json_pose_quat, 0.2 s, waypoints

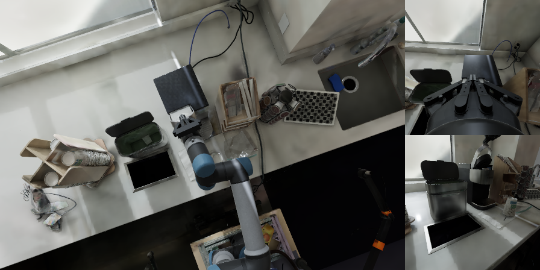R 746 70 455, 79 5 -62, 6 -100 0, 1. Camera 534 61 1531, 11 -4 -99, -35 -93 0
{"arm": {"position": [0.746, 0.070, 0.455], "rotation": [0.014, -0.898, -0.025, -0.438], "gripper": 0.001}}

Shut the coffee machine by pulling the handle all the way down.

{"arm": {"position": [0.726, 0.066, 0.449], "rotation": [0.014, -0.885, -0.021, -0.464], "gripper": 0.000}}
